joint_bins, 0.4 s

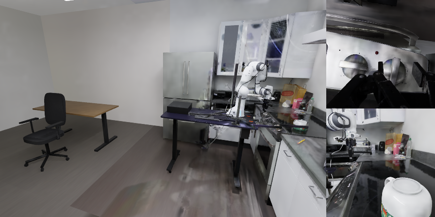R joints 12 9 22 -150 -11 155 36, 338 237 39, -5 -5 -100, -11 99 -5, 50. Camera -268 -2271 687, -32 91 -27, 94 33 0

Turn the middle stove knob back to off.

136 125 127 129 61 99 106 160
